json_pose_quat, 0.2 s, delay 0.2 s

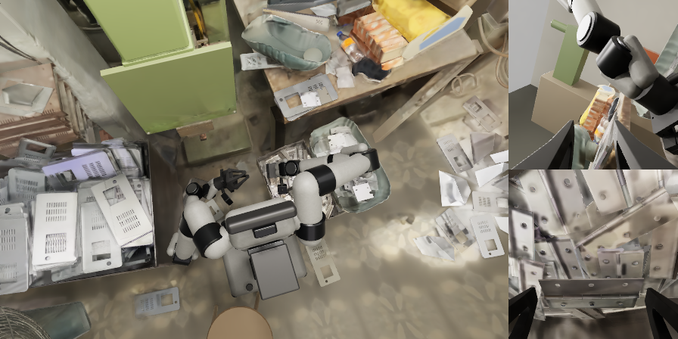R 264 -185 -93, 22 -21 -95, 21 96 -17, 85. L 241 -5 70, -2 -95 32, -37 -29 -88, 30. Camera -88 42 1302, 27 -7 -96, -26 -97 0
{"right": {"position": [0.264, -0.185, -0.093], "rotation": [0.122, 0.093, 0.983, -0.096], "gripper": 0.085}, "left": {"position": [0.241, -0.005, 0.070], "rotation": [0.159, 0.101, -0.573, 0.798], "gripper": 0.030}}

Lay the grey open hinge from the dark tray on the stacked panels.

{"right": {"position": [0.263, -0.185, -0.093], "rotation": [0.124, 0.094, 0.983, -0.101], "gripper": 0.031}}
